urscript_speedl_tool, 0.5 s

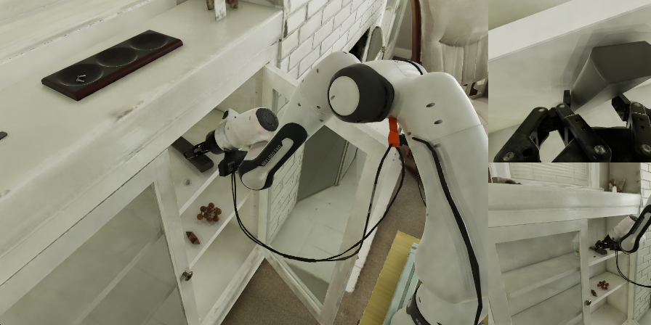R -164 761 887, -66 65 37, -64 -24 -72, 52. Camera 1088, 0 67 74, 100 0 0

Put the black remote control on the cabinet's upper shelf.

speedl(in_tool([0.000, 0.000, 0.000, 0.00, 0.00, 0.00]), a=5)
rq_move(216)
